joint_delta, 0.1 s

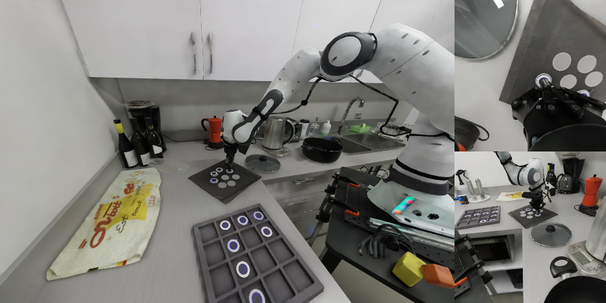R joints -2 54 8 -92 -11 146 -3, 673 60 22, 0 0 -100, -25 97 0, 0. Camera 299 654 498, 49 -74 -46, -83 -56 2

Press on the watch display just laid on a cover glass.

R504509496506500504507499
